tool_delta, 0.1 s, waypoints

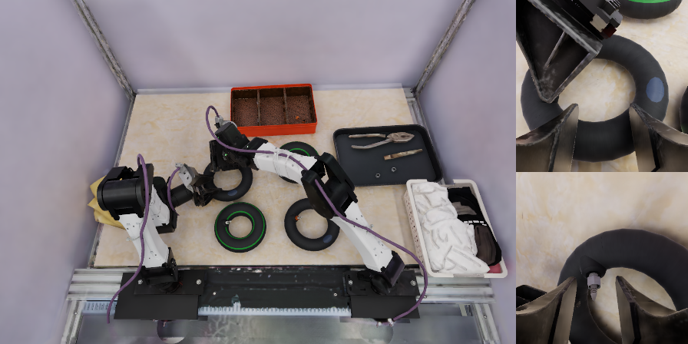R -174 926 536, -57 72 40, 81 45 37, 39. L -181 926 470, 82 11 56, 56 -2 -83, 50. Camera 979, -3 88 48, 100 4 0

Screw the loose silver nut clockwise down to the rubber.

R497495501498500445501 L478511498497492488499
